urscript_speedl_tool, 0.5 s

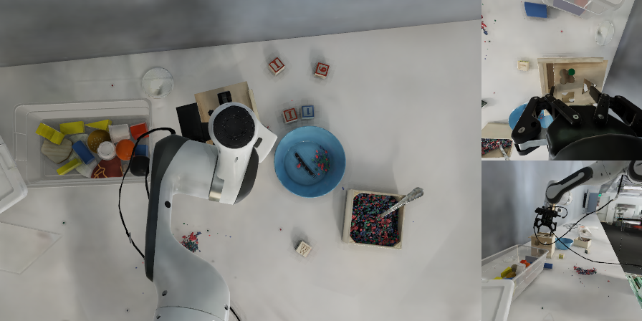R -26 1159 160, -3 99 15, -23 -15 96, 84. Camera 1301, 0 100 7, 100 0 0

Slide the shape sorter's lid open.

speedl(in_tool([0.000, 0.019, 0.021, -0.06, 0.00, 0.01]), a=5)
rq_move(13)
